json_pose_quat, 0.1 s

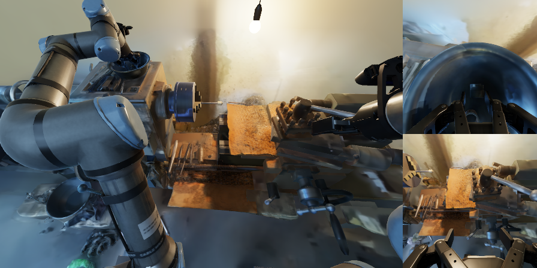R 370 -311 412, 49 0 -87, 0 -100 0, 88. L 842 413 317, 41 8 -91, 20 -98 0, 41. Camera 89 -2 748, 61 6 -79, 6 -100 -3
{"right": {"position": [0.370, -0.311, 0.412], "rotation": [0.000, 0.968, 0.000, 0.251], "gripper": 0.088}, "left": {"position": [0.842, 0.413, 0.317], "rotation": [0.020, -0.972, -0.098, -0.213], "gripper": 0.041}}

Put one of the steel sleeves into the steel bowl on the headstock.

{"left": {"position": [0.838, 0.412, 0.335]}}
